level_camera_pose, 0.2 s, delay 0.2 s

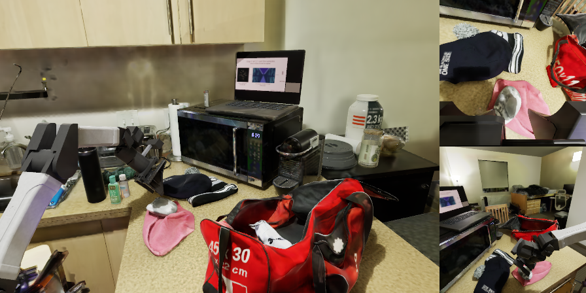R -244 461 834, 60 77 24, 62 -26 -74, 74. Camera 561, -1 34 94, 100 4 0
R439615459560577524562474426074

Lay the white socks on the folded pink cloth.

R451604450560576526550490414074
